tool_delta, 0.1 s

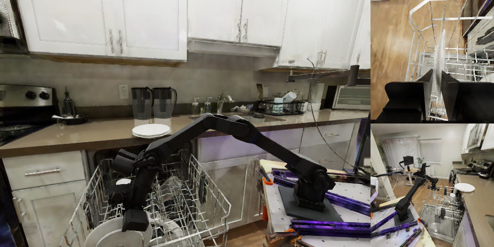R -182 405 367, -38 89 -25, -38 10 92, 8. Camera 247, 0 23 97, 100 0 0

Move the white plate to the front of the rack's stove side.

R500500500500500500538
